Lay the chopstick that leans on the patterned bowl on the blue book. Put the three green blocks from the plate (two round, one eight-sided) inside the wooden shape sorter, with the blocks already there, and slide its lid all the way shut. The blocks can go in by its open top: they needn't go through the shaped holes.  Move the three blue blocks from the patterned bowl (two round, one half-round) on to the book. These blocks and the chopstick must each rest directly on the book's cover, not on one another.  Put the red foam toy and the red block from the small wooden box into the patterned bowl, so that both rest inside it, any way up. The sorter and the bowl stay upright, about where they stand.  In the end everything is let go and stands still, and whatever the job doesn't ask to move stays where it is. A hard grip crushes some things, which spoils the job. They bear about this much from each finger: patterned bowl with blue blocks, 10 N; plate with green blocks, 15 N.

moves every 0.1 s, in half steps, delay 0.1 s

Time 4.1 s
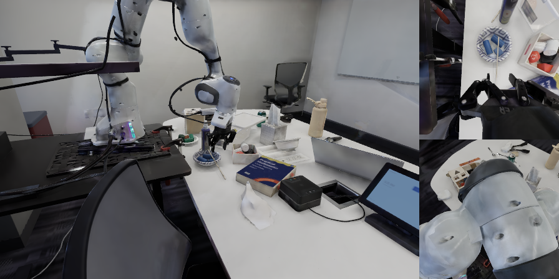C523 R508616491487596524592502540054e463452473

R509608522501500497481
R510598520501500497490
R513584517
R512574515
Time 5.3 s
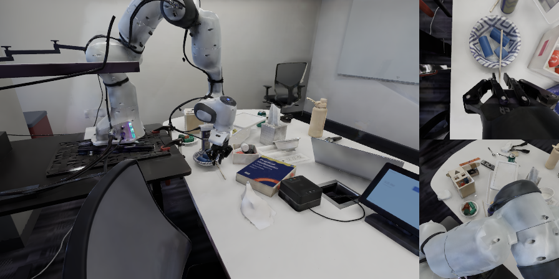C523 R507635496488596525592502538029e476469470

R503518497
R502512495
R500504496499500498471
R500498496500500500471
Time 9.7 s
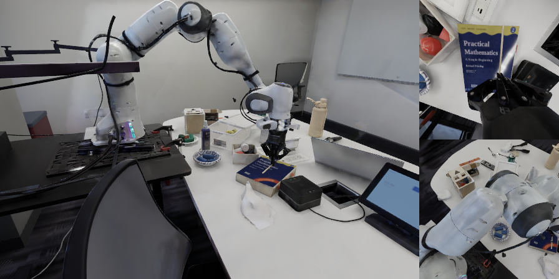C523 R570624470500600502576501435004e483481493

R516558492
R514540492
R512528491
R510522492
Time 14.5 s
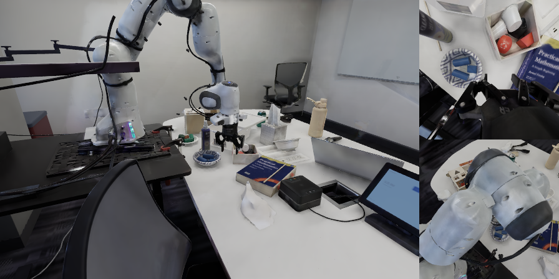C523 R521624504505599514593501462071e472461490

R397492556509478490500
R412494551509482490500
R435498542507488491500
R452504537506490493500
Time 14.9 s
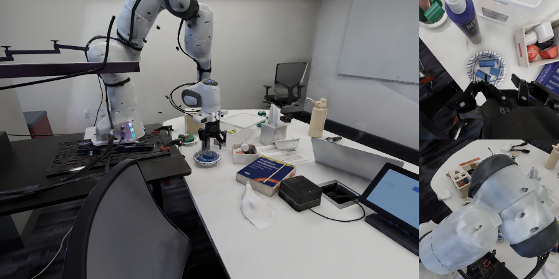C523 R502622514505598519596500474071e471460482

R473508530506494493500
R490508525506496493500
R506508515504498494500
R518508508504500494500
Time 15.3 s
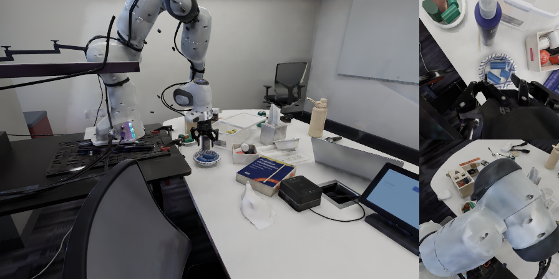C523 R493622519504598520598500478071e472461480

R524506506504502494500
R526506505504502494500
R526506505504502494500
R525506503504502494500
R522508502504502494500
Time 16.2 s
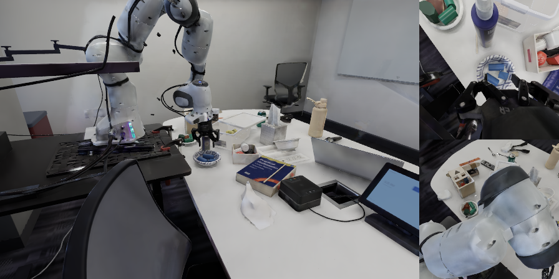C523 R495623519507597522597498477071e474464476

hold
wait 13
R499514503
R500530506
R502552512
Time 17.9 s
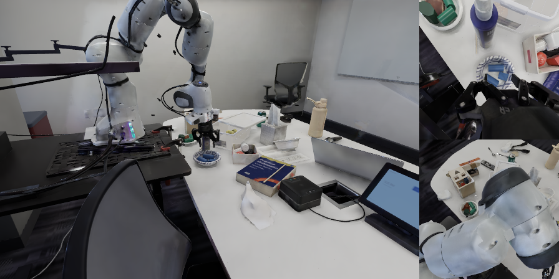C523 R496624519508597522597497477071e475465476

R505572518
R508582521
R510584522
R512578519
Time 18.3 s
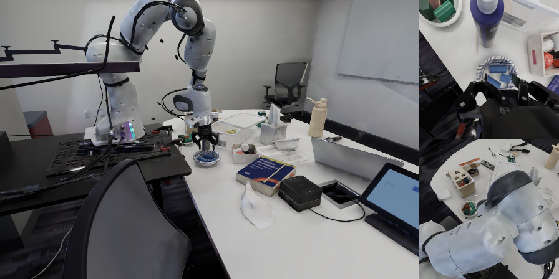C523 R495630521508597522598497478071e478471477

R513570517
R513558512
R512548508
R509536507
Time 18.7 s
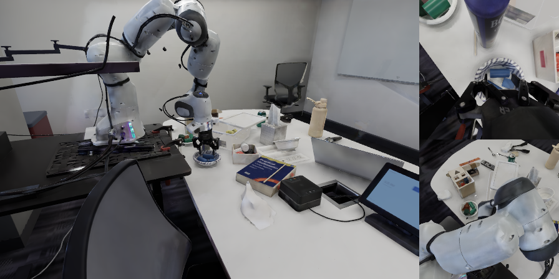C523 R496637523507597522597498478071e482479478

R508526503
R506522504
R505518502
R505518502
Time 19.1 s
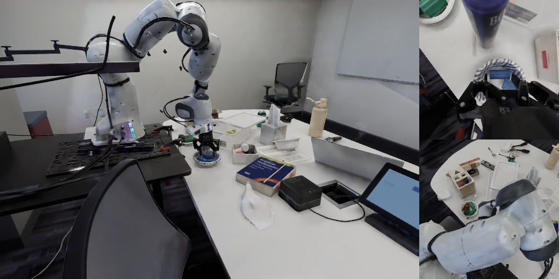C523 R496638523508597522597498477071e483481478

R503516501
R503514501
R501508502
R501502502502498499460
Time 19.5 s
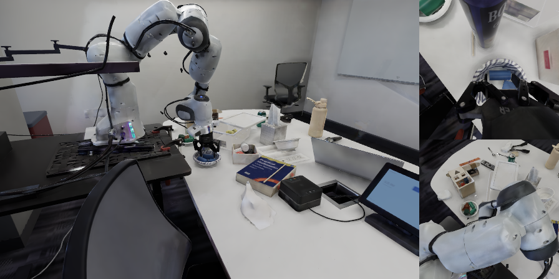C523 R497641524508597522597498477071e484483478

R500498500502498499460
R499496498502500499460e497492503
R499496498500500500460e497492503
R499496496501502502460
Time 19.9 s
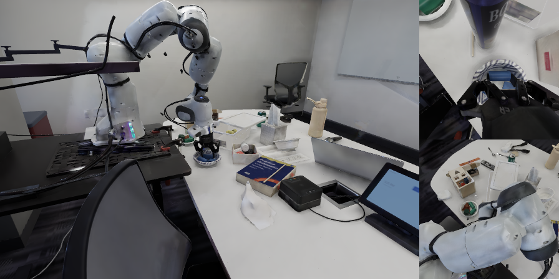C523 R497641524508597523598497479060e484484478

R499496496499502503460
R499496496
R499496496
R499496496
R499496496
R499496496
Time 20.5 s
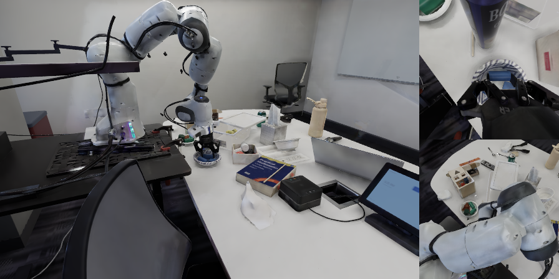C523 R497641524508597523598497479060e484484478

R497496497
R497496499
R496496501
R497496503
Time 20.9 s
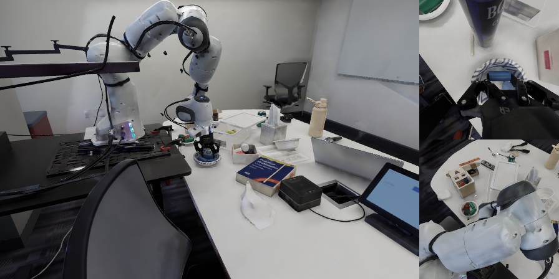C523 R497641523508597522598497478060e484484478

R497496503
R497498503
R499498503
hold
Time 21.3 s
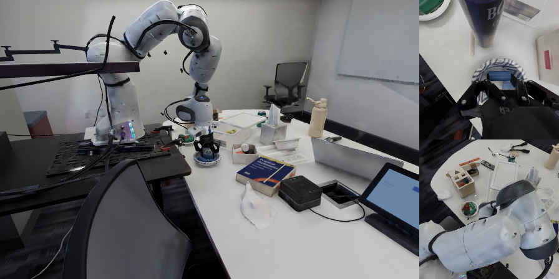C523 R497641524507597522598498478060e484483478

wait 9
R500484500
R500468500
R500444500
R499424498
R514400491500504500490
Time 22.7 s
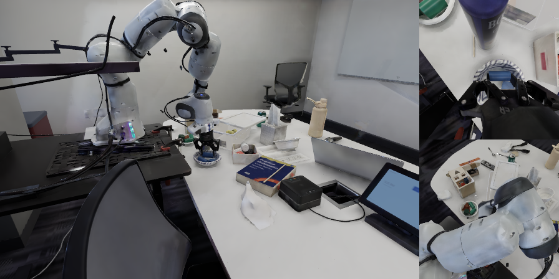C523 R497637524507597522598498478060e482478479

R526382484498506501490
R555390470496510501490
R579404461494514502490
R612436451490520502490
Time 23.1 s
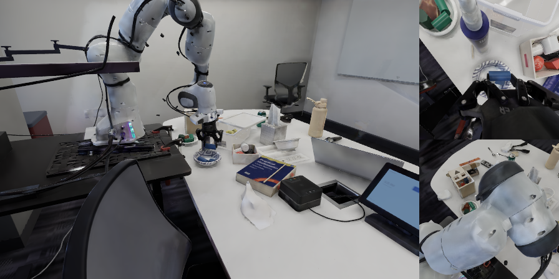C523 R502623522507597522597498475060e474464483

R640466447486526503490
R663490451486530503490
R675506455485532506490
R676518450485532506490
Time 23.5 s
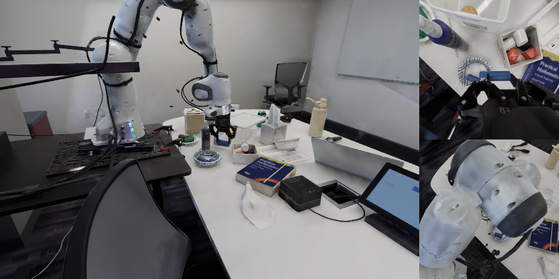C523 R520615513507599515592500462060e466455494

R677528441483532506490
R670540435481528507490
R664548431482524509490
R654550433481520507490
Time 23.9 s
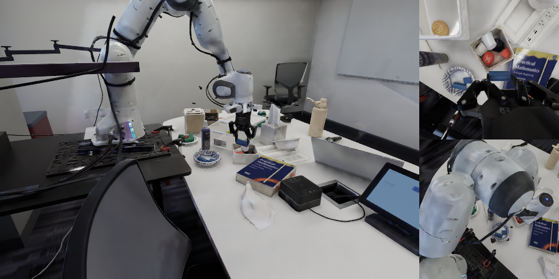C523 R542613508505599510584502445060e468459505

R645550436481516507490
R632552441483512506490
R621552447483510506490
R597566457484506504490
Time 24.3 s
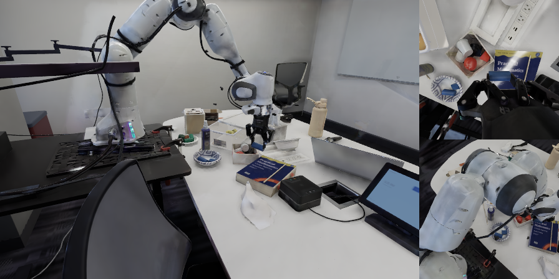C523 R560615501501600506577503436060e475470507

R577580462486504503490
R552586469488500502490
R536586471489498500490
R529572474489496500490
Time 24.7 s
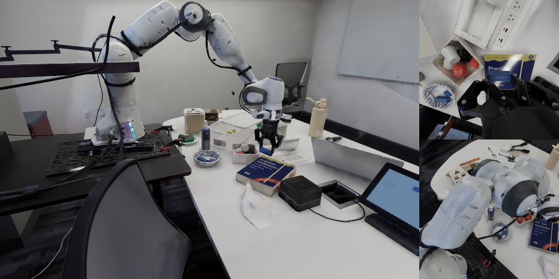C523 R569621498500600504573503432060e480480508

R523558476491494499490
R524542480493494498490
R522532479493494498490
R520528480493496498490
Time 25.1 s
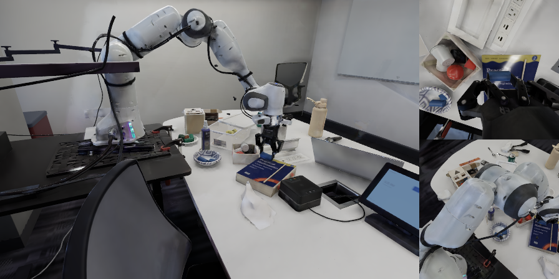C523 R570627498499600503573503432060e482485508

R516526481493496498490
R514528482493494498490
R512528481493494498490
R513526482494496500490
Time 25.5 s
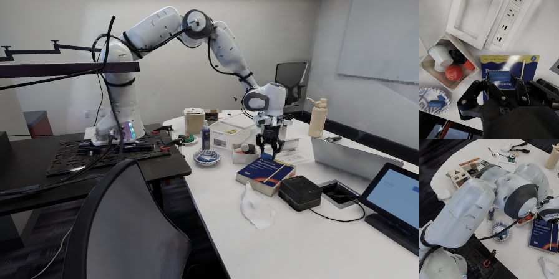C523 R570627497499600502574502432060e482486508

R510520488
R509510495497498499514
R506502500499498498514
R503496503501500497514
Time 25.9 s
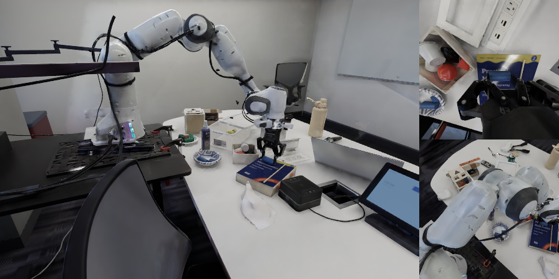C523 R572631495499600500575501433063e483489507

R501496502501500497509
hold
R496498501
R494498500
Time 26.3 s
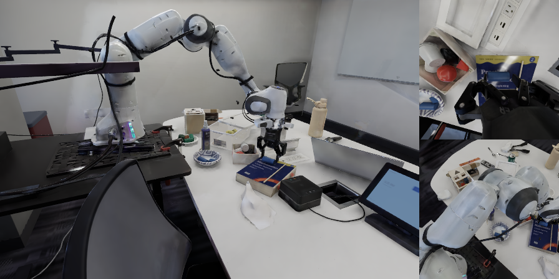C523 R573630495500600500575500434074e483489507

R494498500
R494498500
R494498500
R494498500
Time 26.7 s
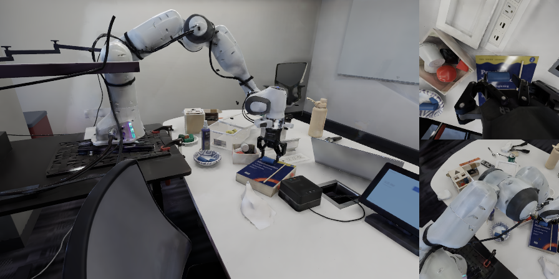C523 R573630495500600500575500433074e483489507

R494496500
R496494501
R498494501
R499494503
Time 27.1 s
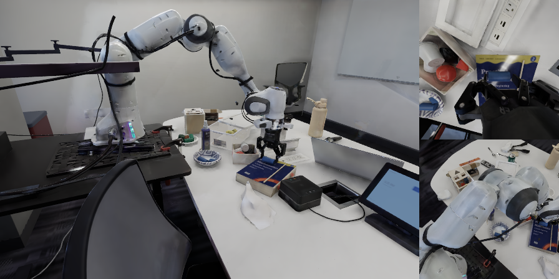C523 R572631495500600500575500433074e483489507

R499494503
R498496501
hold
hold
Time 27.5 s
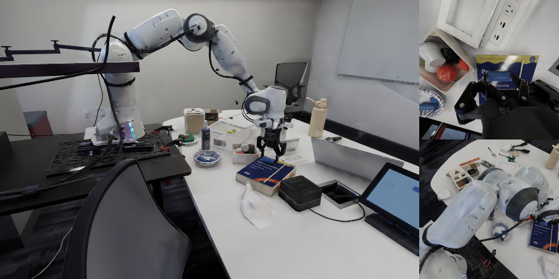C523 R572630495500600500574500433074e483489507

hold
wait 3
R501482502
R501464502
R487440505503494501500
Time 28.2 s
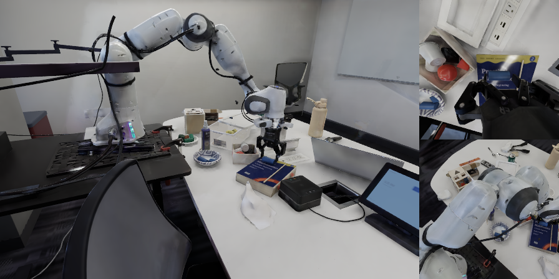C523 R572629495500600500575500434074e483487507

R472422506503486503500
R435430516508470503468
R402446524513458506468
R377468530515444507470
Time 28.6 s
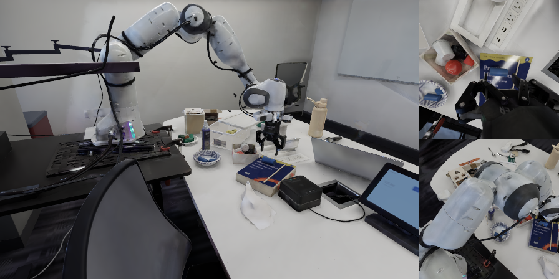C523 R569621497501600503581501441067e480479506

R369482527519436506480
R372488523520432507489
R379490518520430507500
R386488516518430508500
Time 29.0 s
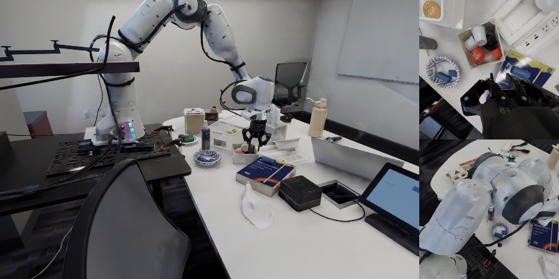C523 R551619503493599513595510471042e476468500

R392490514514430510500
R394490513513428512500
R392492515513428517500
R390492514512428519500
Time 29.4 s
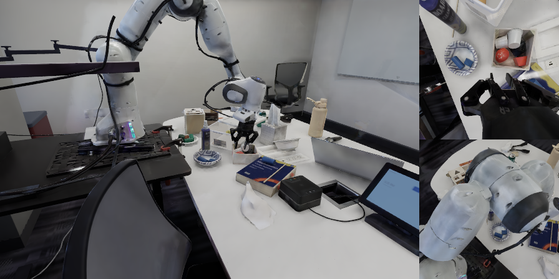C523 R534618507483597518598516509042e473463495

R391494512510430520500
R387494513508430521500
R383494513507430523500
R385498512502434523500
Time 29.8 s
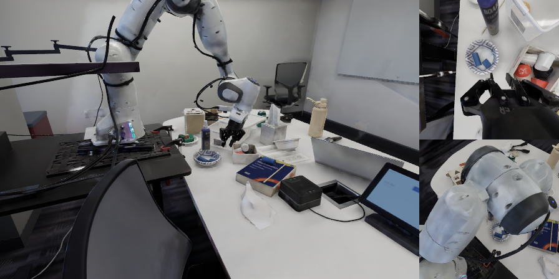C523 R517618512468593515586523545042e471460494

R388502509501440519500
R411516502497454514500
R430530497495466510500
R458532490494480507500
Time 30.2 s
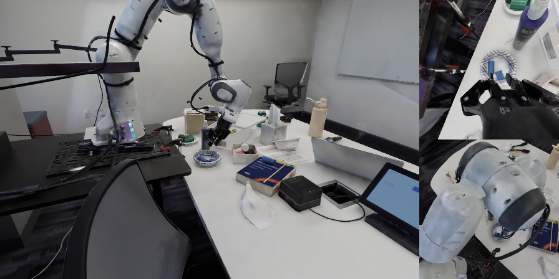C523 R500619516456590506567528569042e470459496

R480536486495490504500
R498532484496496500500
R509528484
R511522485
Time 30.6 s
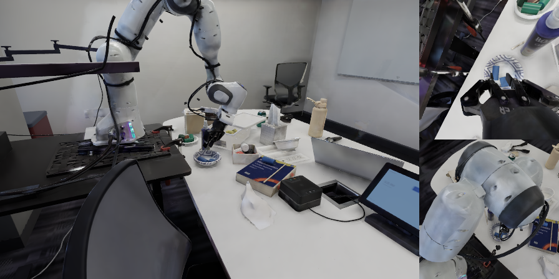C523 R495621516453588504562530573042e470459498

R513520484
R514518486
R512516487
R511514489
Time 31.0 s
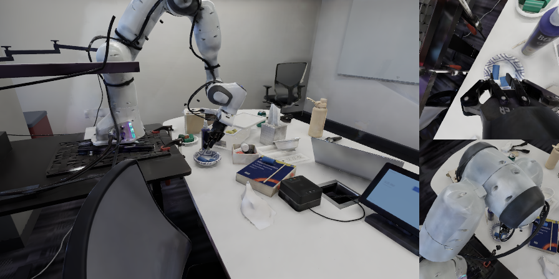C523 R495623515454589503561529574042e471460498

R509510496
R508504499
R505502502
hold
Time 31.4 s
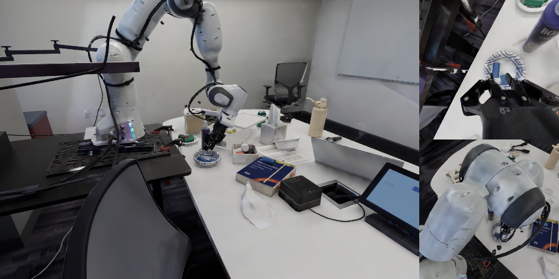C523 R496624514454589502562530573042e472461498

hold
R498496501
R496496501
R490512502
R484526502
R475546501499498503500
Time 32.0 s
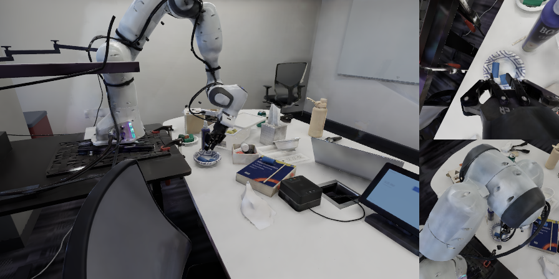C523 R496625514454589502562530572042e472462498

R470560501
R470564501499498503500
R472560500
R479550502
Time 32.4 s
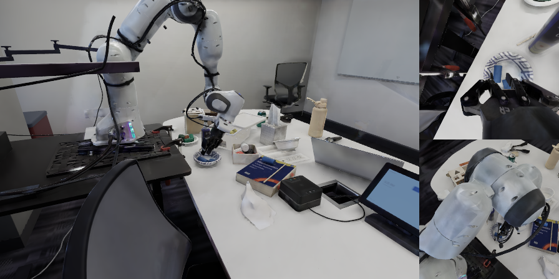C523 R491632514453588501561532573042e475467499

R485542501
R492532501
R494524502
R499514503
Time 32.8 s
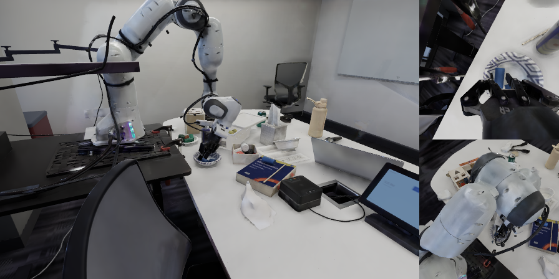C523 R488638514452588500560533573042e478471500

R501508504
R503504503
R503502503
hold
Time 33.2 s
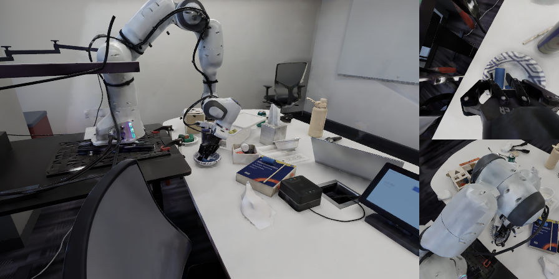C523 R488639514452588500560533573042e478472500

hold
hold
hold
R499500503501498502460
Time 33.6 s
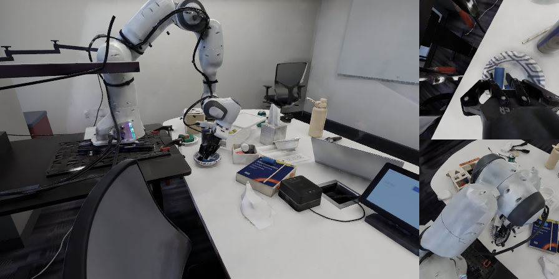C523 R489640514453588500560532573042e478473500

R498500501501498502460
R498500501501500502461
R498500501501500502470
R500498500501500502472
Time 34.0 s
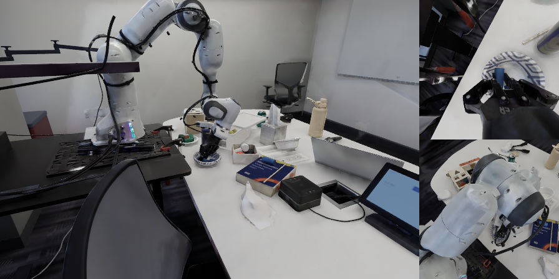C523 R488640514453588500560532573029e479473500

R500498500501500502472
R500498500501500502472
hold
hold
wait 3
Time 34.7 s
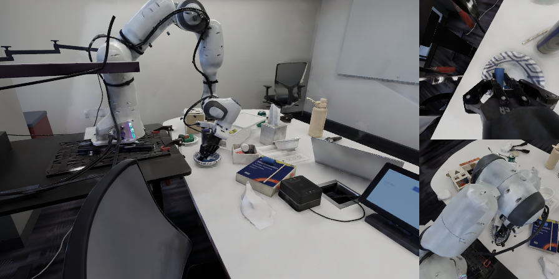C523 R489640514452588500560532573029e479473500

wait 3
R500484500
R500468500
R502440499
R506414498
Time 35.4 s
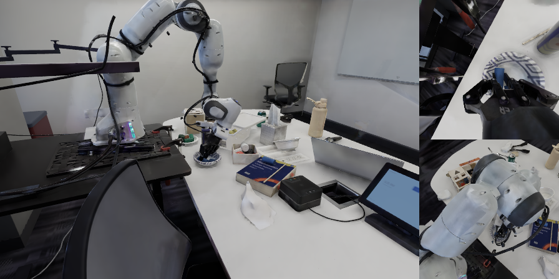C523 R488639514452587500560533573029e478472500

R523396487502500495490
R536386478503500492490
R569404461506500489490
R595426447508500488490
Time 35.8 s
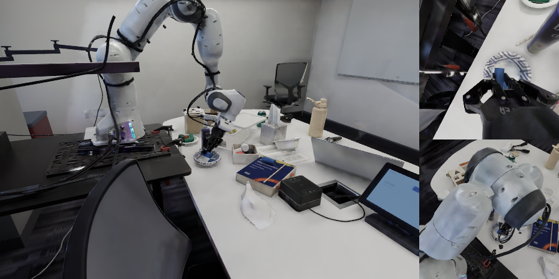C523 R495628513453588501561531573029e474465497

R623454434511500485490
R644476428513500482490
R654488426513500482490
R657498429514498482490
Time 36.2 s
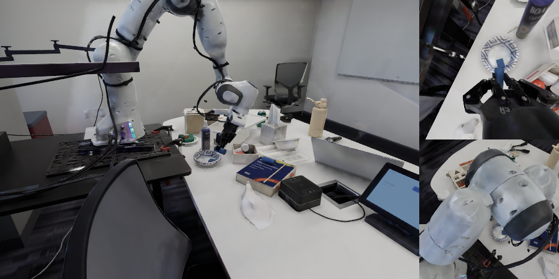C523 R513619504461592507564521574029e473461490

R654506437513498484490
R648510446513498484490
R640512457514498486490
R633512466514498486490
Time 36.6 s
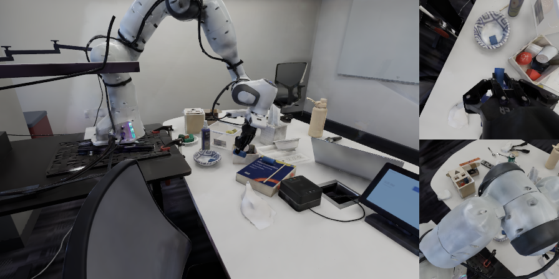C523 R535618492470594513566511574029e476466482

R619514474513500489490
R610516479511500489490
R587534488510500492490
R571548496510500494490
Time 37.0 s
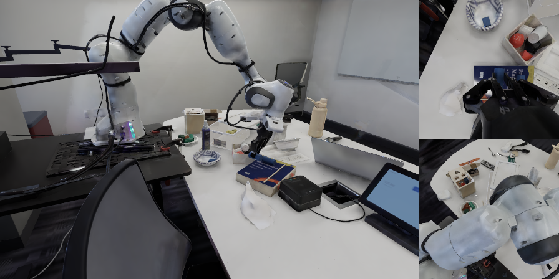C523 R552618484475596516567505574029e480474477

R548558507509498496490
R531560514507498497490
R520550518506500498490
R516538520
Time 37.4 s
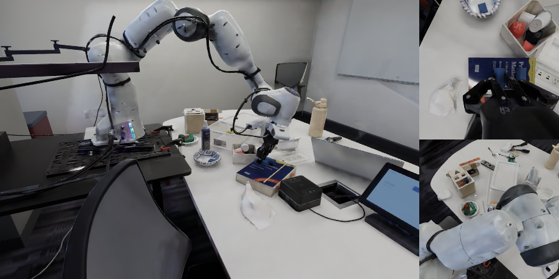C523 R557625482476595518567503575029e483483475

R515522518
R515510516
R515504516
R513502517
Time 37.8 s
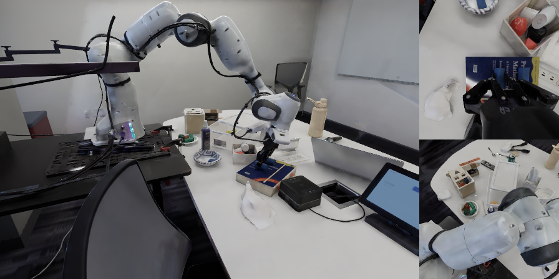C523 R558629482476595518567502574029e484486475

R510502515
R508502516
R508504514
R506504510
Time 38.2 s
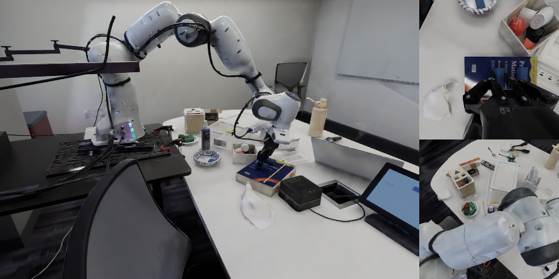C523 R559629483477595519567501574029e484487475

R505504507501498497514
R503502503499498498514
R503502501499500498514
R502500499497500499508
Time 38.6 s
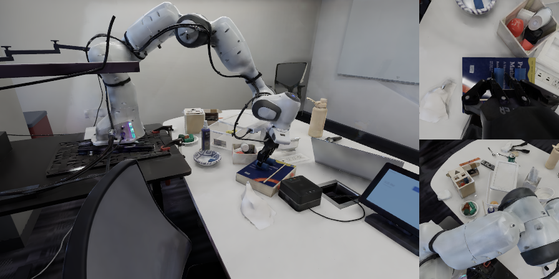C523 R559629485477595520566500575039e485487475

hold
R499500496
R498500494
R498500494
